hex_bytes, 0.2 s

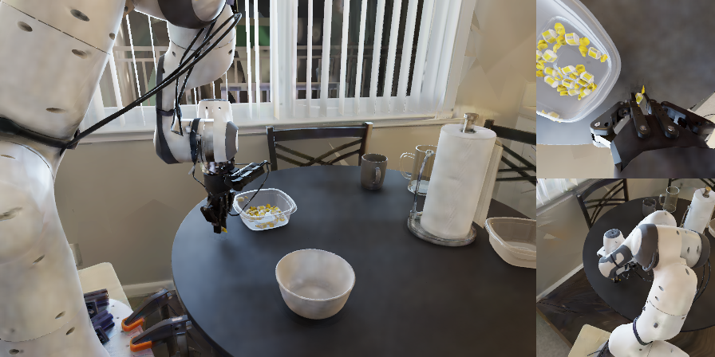R -132 512 863, -1 100 -3, -43 -3 -90, 21. Camera 541, 0 39 92, 100 0 0

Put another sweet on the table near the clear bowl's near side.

7FF8057FE7F18017FCFFD
